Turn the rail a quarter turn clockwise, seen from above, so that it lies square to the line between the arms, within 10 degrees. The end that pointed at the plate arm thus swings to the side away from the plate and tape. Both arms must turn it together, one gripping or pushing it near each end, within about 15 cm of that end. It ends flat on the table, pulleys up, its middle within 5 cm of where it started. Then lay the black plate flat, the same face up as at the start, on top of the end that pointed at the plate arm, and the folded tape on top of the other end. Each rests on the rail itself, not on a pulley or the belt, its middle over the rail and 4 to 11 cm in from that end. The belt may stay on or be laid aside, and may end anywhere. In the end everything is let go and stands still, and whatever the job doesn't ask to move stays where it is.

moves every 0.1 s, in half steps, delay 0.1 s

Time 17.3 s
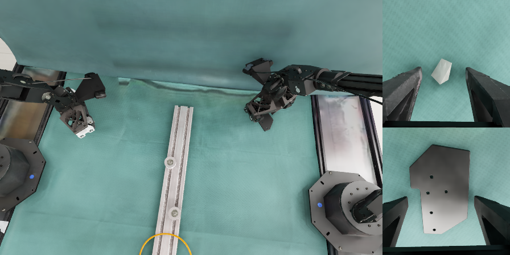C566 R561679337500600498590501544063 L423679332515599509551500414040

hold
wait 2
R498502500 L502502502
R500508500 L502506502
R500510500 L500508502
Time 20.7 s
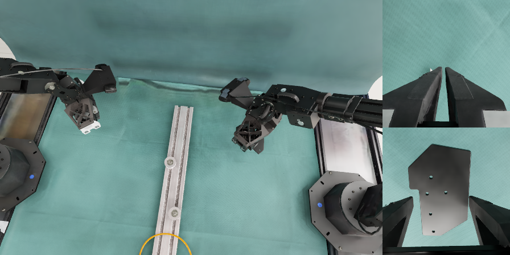C566 R547665312501600497574501568053 L434665329514599507543500410001

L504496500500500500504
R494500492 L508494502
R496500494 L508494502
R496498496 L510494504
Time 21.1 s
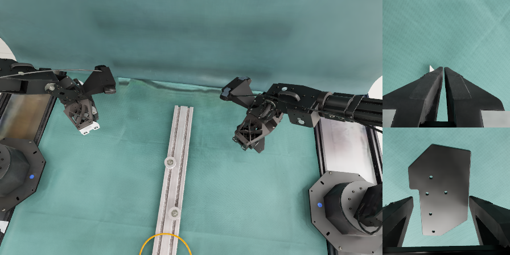C566 R547665312501600497574501567053 L433666329513599506543500410000

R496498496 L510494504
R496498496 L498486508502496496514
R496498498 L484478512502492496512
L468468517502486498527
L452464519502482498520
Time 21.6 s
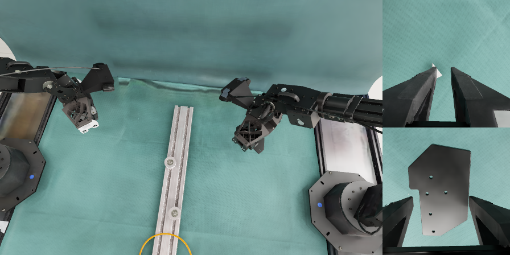C566 R547665312501600497574501568053 L432664330514599507545500411016

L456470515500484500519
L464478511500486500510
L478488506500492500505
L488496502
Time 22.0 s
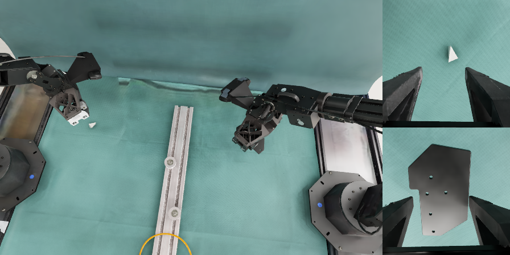C566 R547665312502600497574501568053 L426659333513599508553500415039

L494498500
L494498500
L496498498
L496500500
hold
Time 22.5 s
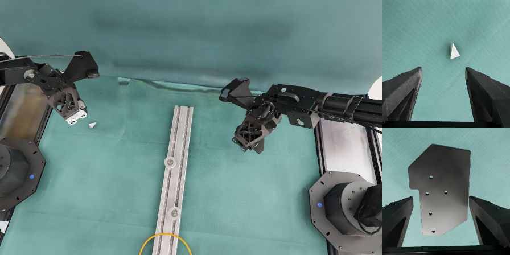C566 R547665312502600497574501568053 L425659333513599508554500416040

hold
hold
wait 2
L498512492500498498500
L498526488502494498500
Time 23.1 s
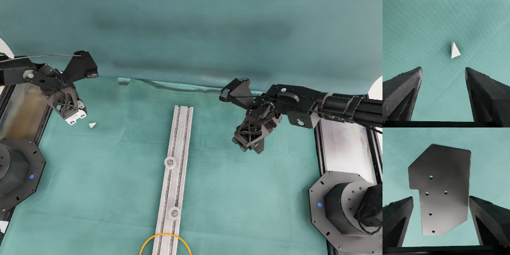C566 R547665312502600497574501568053 L424659333513599508554500416040

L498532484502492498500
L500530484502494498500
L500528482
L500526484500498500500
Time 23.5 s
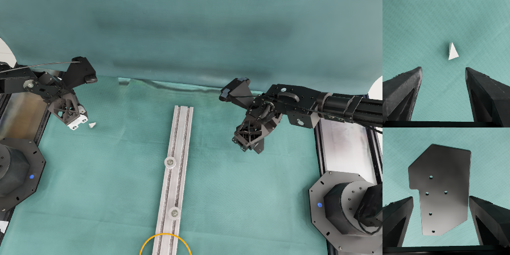C566 R547665312501600497574501568053 L423663331515598511559500419040

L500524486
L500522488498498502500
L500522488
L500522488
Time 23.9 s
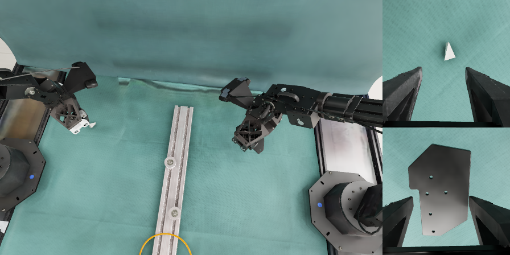C566 R547665312501600497574501568053 L423666330516598512561500421040

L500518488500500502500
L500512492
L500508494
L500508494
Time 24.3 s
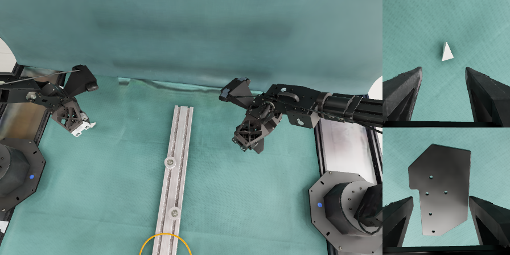C566 R547665312501600497574501568053 L423668329515598512562500421040

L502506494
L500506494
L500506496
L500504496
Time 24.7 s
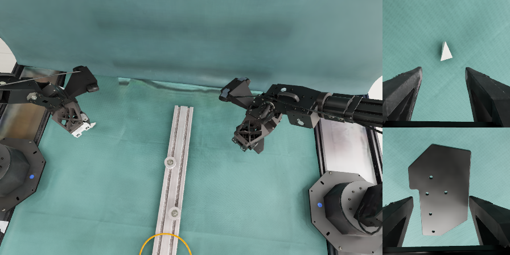C566 R547665312501600497574501568053 L423668328515598512561500421040

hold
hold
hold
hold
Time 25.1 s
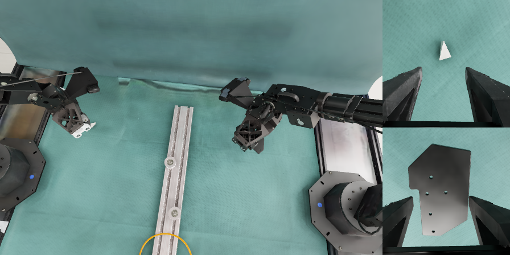C566 R547665312501600497574501568053 L423669328515598512561500421040

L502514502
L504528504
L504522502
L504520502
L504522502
